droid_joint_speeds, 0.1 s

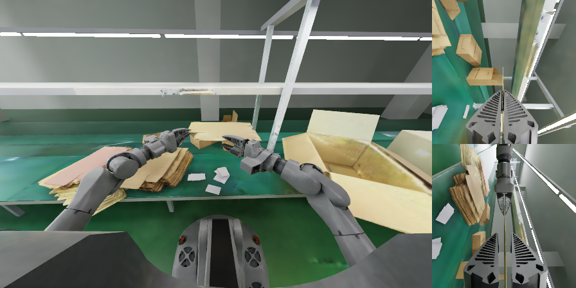R joints -98 -18 5 -127 -52 35 29, 274 -19 324, 70 71 0, 0 -1 100, 36. L joints 91 34 -8 -113 -134 24 18, 381 175 325, 85 -53 0, 0 1 100, 3. Base. Head 0 30. Camera -236 26 609, 86 0 -51, 0 -100 0

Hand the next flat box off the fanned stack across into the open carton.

[0.08, 0.03, -0.05, 0.03, -0.03, -0.03, 0.00, 0.70, 0.00, 0.00, 0.00, 0.00, 0.00, 0.00, 0.00, 1.00, 0.000, 0.000, 0.00, 0.00, 0.00]
